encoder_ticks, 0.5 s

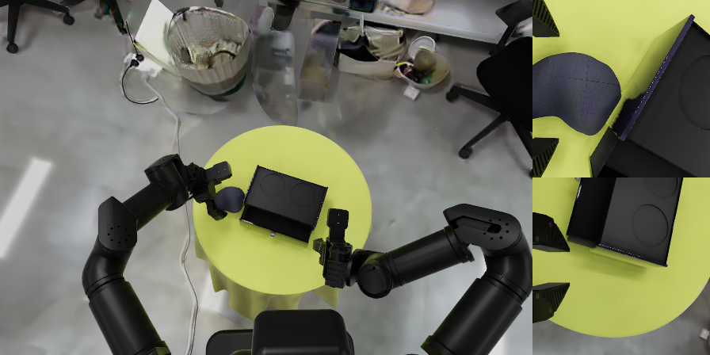R joints -114 -43 141 -148 -141 -33 -67, 351 -142 136, 42 -4 -91, -11 -99 -1, 38. L joints -94 36 -127 -69 56 20 -42, 539 184 17, 6 -31 -95, -98 -19 0, 108. Camera 71 42 1279, 40 0 -92, -2 -100 -1
756,1557,3649,368,440,1669,1291,38,978,2454,608,1260,2681,2277,1573,108

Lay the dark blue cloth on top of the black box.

713,1507,3690,355,462,1723,1314,39,979,2454,608,1260,2681,2278,1574,108
